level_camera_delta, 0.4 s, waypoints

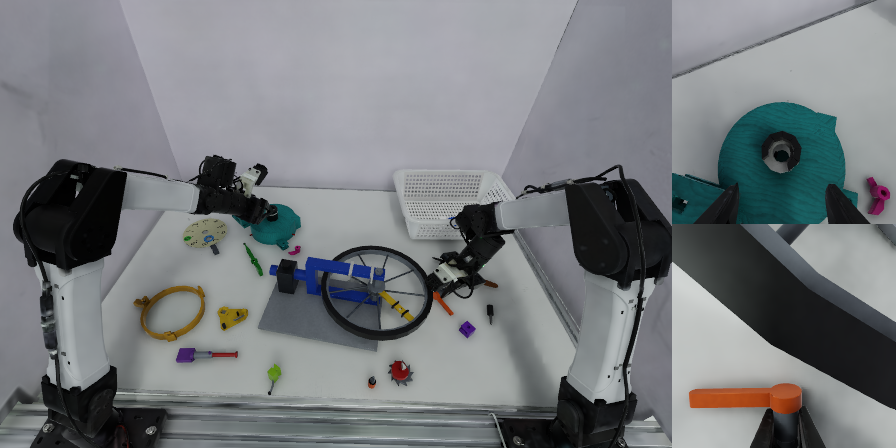R 281 650 492, -40 91 -10, -50 -12 86, 15. L -194 556 694, 41 63 66, 85 0 -53, 50. Camera 666, 2 66 75, 100 -2 0

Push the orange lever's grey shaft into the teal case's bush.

R502456509500502500485 L535473464497493481493
